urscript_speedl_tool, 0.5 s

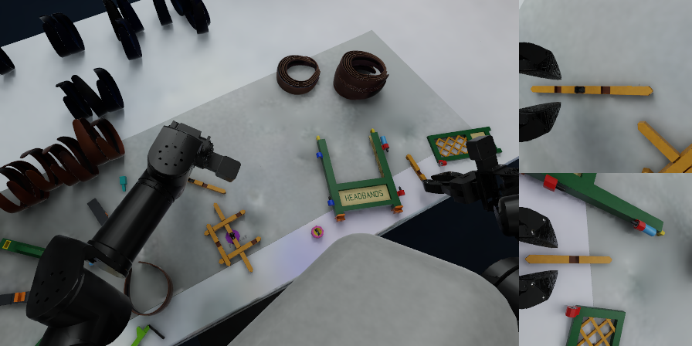R 493 843 322, -20 87 46, 91 0 40, 30. L -215 818 331, -24 97 8, -33 0 -94, 30. Camera 872, 0 93 38, 100 0 0

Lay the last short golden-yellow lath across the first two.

speedl(in_tool([-0.001, 0.000, 0.016, 0.00, 0.00, 0.01]), a=5) # right
rq_move(172) # right
speedl(in_tool([0.000, 0.000, 0.000, 0.00, 0.00, 0.00]), a=5) # left
rq_move(172) # left
